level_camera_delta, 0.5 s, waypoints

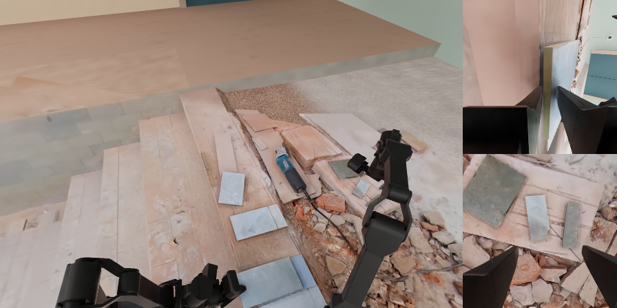R 521 716 526, 25 94 23, 66 1 -75, 69. L 20 807 182, 85 48 24, 46 -88 13, 13. Camera 828, -1 73 69, 100 1 0

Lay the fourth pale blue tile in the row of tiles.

R501500499500500500501 L505465500499500499487
